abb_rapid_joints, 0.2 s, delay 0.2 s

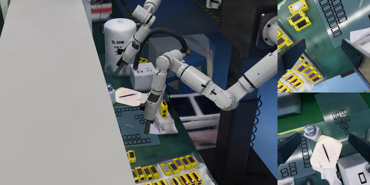R joints 0 82 -11 -69 61 74 85, 593 -256 192, 52 -15 -84, -28 -96 0, 94. L joints -136 -94 142 -75 -30 98 -23, 533 195 131, 14 -8 -99, -49 -87 0, 70. Camera 848 1415 1064, -18 -84 -52, -98 22 0
T_ROB_R: MoveAbsJ [-0.1,81.9,-11.4,-68.6,60.7,73.7,84.5], vmax, fine, tool0;
T_ROB_R: g_MoveTo 93.9;
T_ROB_L: MoveAbsJ [-136.1,-94.1,142.0,-74.6,-30.2,97.8,-23.4], vmax, fine, tool0;
T_ROB_L: g_MoveTo 70.2;

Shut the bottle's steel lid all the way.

Stop;
